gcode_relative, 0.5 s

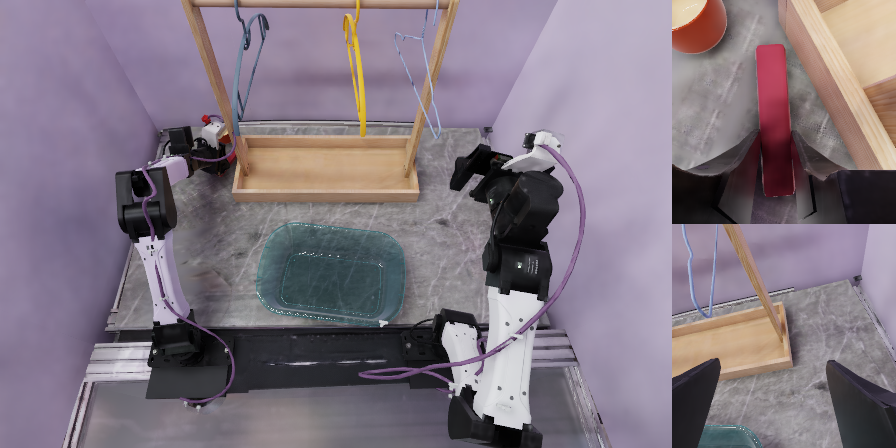R 253 -331 393, 99 -10 -11, -13 -97 -22, 87. L 587 305 24, 71 -40 -58, -49 -87 1, 26. Camera -195 -33 940, 51 -2 -86, -3 -100 1

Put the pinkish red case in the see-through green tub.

T2 G91 G1 X-8.2 Y8.8 Z33.9 A-0.2 B0.0 C-0.7 S0.0
